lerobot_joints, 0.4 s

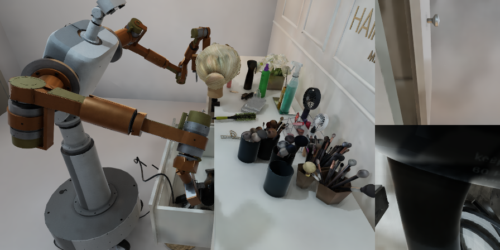R joints 18 72 -34 -85 44 34 103, 428 -140 -245, 24 31 -92, 29 -93 -24, 65. L joints 8 58 -77 -110 -60 140 35, 427 464 68, -1 1 -100, -100 1 1, 84. Camera 459 -862 643, -8 82 -56, 99 10 0
{"right_j1.pos": 18.3, "right_j2.pos": 72.4, "right_j3.pos": -34.4, "right_j4.pos": -84.8, "right_j5.pos": 44.3, "right_j6.pos": 33.7, "right_j7.pos": 102.9, "right_grip.pos": 77, "left_j1.pos": 8.3, "left_j2.pos": 58.3, "left_j3.pos": -77.3, "left_j4.pos": -110.0, "left_j5.pos": -60.2, "left_j6.pos": 140.3, "left_j7.pos": 35.0, "left_grip.pos": 100}

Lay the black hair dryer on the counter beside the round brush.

{"right_j1.pos": 17.5, "right_j2.pos": 73.3, "right_j3.pos": -34.7, "right_j4.pos": -82.7, "right_j5.pos": 45.0, "right_j6.pos": 32.2, "right_j7.pos": 101.8, "right_grip.pos": 78, "left_j1.pos": 8.3, "left_j2.pos": 58.3, "left_j3.pos": -77.3, "left_j4.pos": -110.0, "left_j5.pos": -60.2, "left_j6.pos": 140.3, "left_j7.pos": 35.0, "left_grip.pos": 100}
